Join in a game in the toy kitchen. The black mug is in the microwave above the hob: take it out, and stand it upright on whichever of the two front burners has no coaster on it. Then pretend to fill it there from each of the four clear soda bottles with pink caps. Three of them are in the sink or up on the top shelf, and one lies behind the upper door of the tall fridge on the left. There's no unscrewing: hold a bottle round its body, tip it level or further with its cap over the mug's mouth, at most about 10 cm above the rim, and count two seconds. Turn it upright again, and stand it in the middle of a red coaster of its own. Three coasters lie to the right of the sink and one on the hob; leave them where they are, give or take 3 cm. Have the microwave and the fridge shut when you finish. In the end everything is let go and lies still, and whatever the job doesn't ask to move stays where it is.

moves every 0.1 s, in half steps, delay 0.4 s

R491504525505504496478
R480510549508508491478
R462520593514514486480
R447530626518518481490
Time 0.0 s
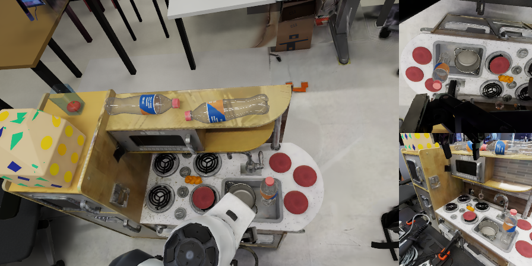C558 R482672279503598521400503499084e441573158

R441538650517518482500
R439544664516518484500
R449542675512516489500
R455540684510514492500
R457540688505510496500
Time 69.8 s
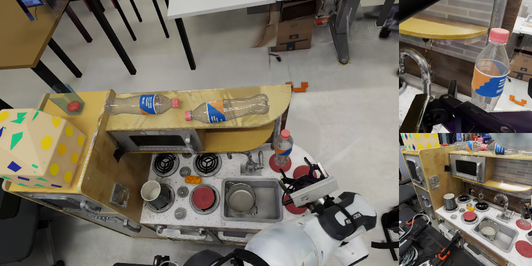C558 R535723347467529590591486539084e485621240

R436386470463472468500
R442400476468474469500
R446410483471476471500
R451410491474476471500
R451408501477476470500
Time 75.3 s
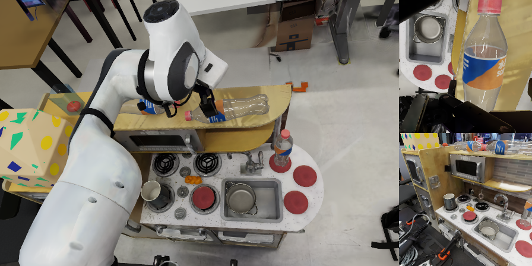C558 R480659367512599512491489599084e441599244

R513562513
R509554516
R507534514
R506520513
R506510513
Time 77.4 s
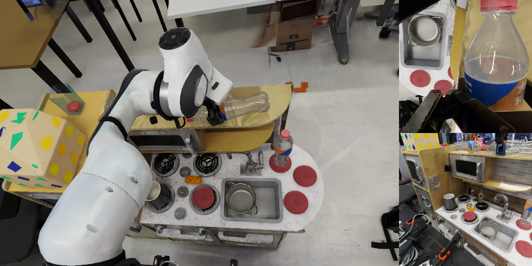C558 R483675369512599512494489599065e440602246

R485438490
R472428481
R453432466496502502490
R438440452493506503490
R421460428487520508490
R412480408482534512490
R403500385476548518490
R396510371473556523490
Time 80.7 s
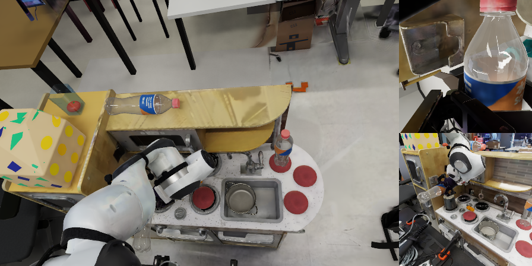C558 R399735315418553479555583491065e431610251

R482474498497500505490
R483476493497500505490
R484478492497500505490
R487480491
R493482493
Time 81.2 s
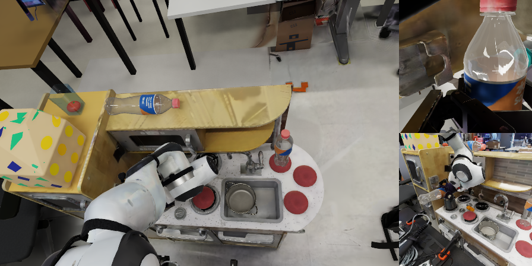C558 R397739318415549480552584485065e433617254

R497484493
R502490494
R503494492
R502498489
R501502491
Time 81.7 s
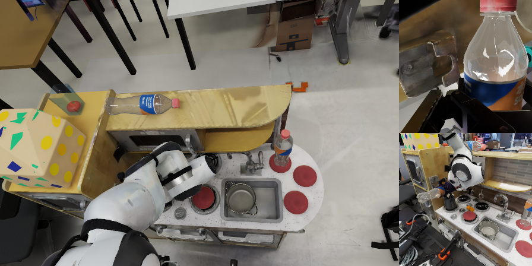C558 R395737317414546480549585484065e434616254

R502504494
R502504497
R501504498
hold
hold
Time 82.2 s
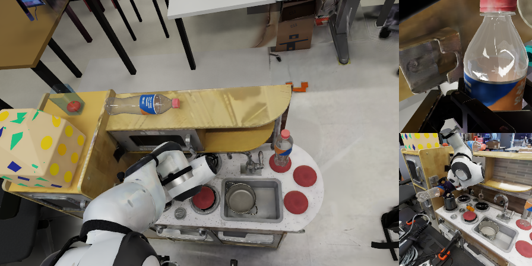C558 R395736317413546480549586483065e434615254

hold
hold
hold
R501504503
R501504503
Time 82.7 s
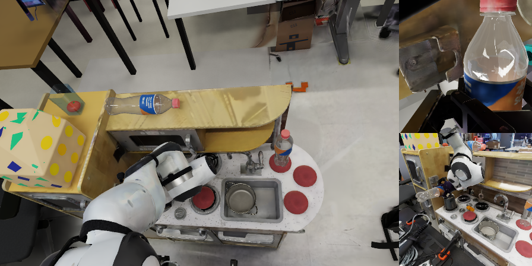C558 R395736316414546479549585483065e434615254

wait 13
R517488504501508498490
R536476507502518497490
R558460510503530495490
R577444510505540496490
R592434510509548497490
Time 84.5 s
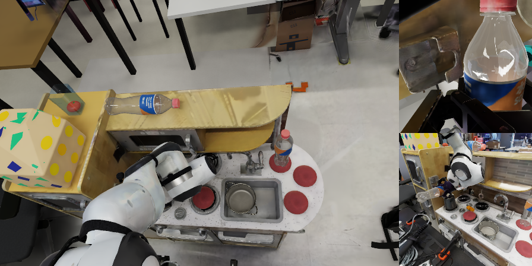C558 R396737316414547480550585484065e434614253

R597430509514550497490
R603434508518550495490
R604440507521548494490
R608450507524544492490
R614456509527542492490
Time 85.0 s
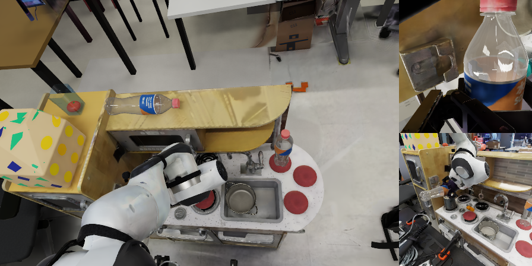C558 R409732321415552499551583478065e437607249

R628468513534540489490
R639476518538540487490
R649490522542536484490
R650500523544530481490
R657514528549524477490e559514505
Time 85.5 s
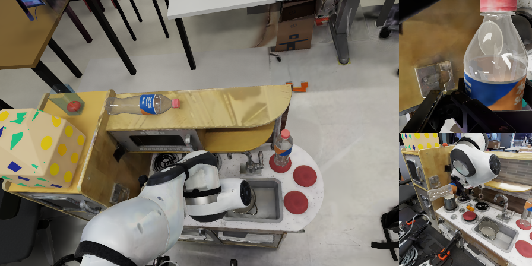C558 R431725324422556528552583478065e443597241

R664528535553520475490e566534520
R671540539555518472490
R675550547556516470490
R674550553554512469490
R674548560554510466490
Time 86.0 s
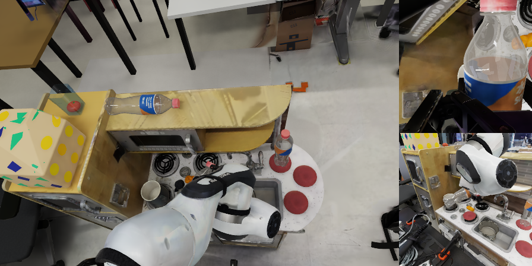C558 R459725328437554556560579492065e451596240

R676542564553512463490
R678536565552512462490
R679530564550514461490
R679524564547514459490e583600517
R673516562544516459490e578598509
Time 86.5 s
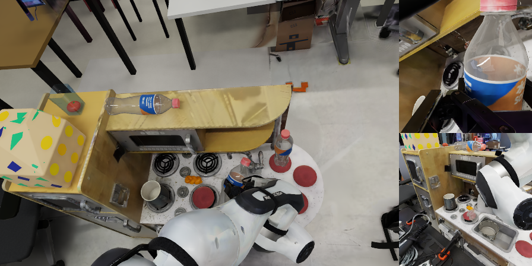C558 R492732335454544577577563510065e463606244

R667510563541516460490
R658504562537516462490
R652502560535516461490
R635500556530516465490
R624500551528514468490
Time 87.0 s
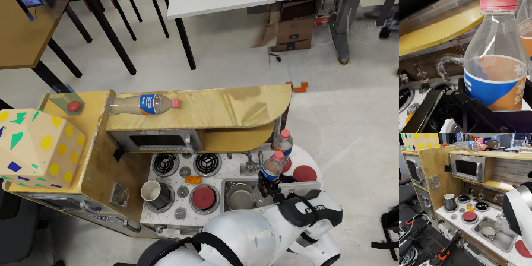C558 R524735343473532591592535515065e475621247

R605508544523512472490
R593512538520512477490
R575530531517510482490e538584489
R562542527513510487490e535588490
R545550523510508492490
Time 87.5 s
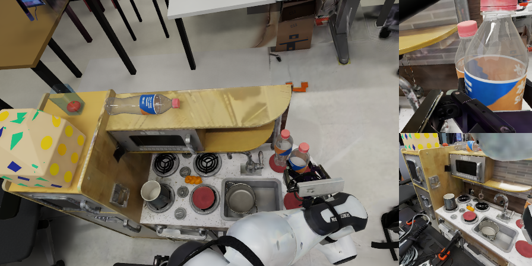C558 R547733351487520597599511511065e483633247

R534554518508506496490
R524540514507504497490
R518526512506504499490
R518512509506504499490
R516504508506506502490
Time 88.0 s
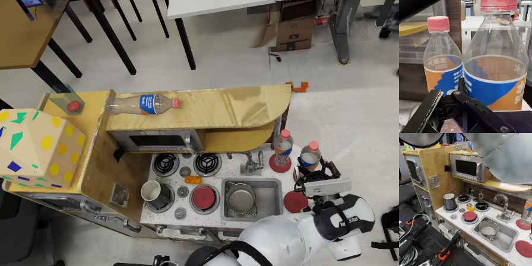C558 R556738354492516598600502508065e487643246

R517502507506506502490
R516502506504506501490
R512506503
R508506503
R503504502
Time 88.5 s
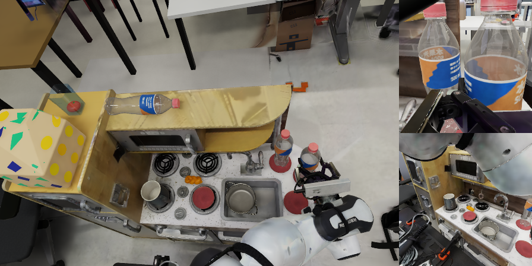C558 R557741355492515599600501508065e488648246

hold
hold
hold
hold
hold
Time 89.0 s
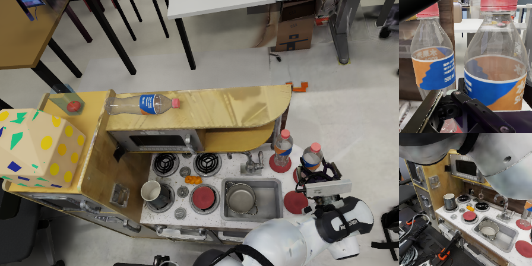C558 R558742356494514599600501506065e489650246

hold
R499504494
R500510493
R502516489497500501490
R503520488
R502516489
R503510492
R501506496
hold
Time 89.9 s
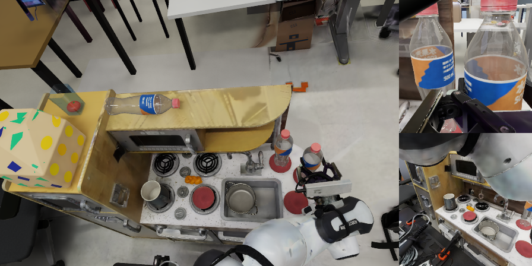C558 R559743355494514599600501506065e489650246

R500502500500498500520
R500502500500498500520
R500502500500498500520
R500502500500498500513
R498504499
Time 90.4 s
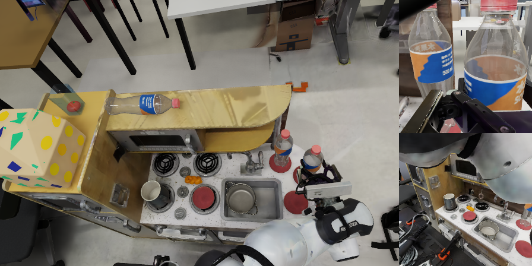C558 R559744355495515599600501505065e489651245

R498504499
hold
hold
hold
hold
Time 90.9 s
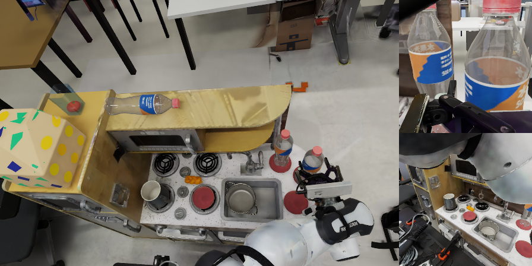C558 R559744355494514599600501506085e489651245

hold
R498496482
R499494466
R501492445
R500488431
R499480415
R497470407
